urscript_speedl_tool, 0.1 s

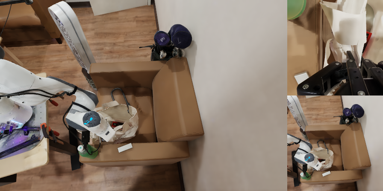R -227 987 248, -3 100 9, -9 -9 99, 9. Camera 1054, 0 89 45, 100 0 0

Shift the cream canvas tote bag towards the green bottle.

speedl(in_tool([-0.003, 0.002, 0.024, -0.04, 0.04, 0.00]), a=5)
rq_move(255)
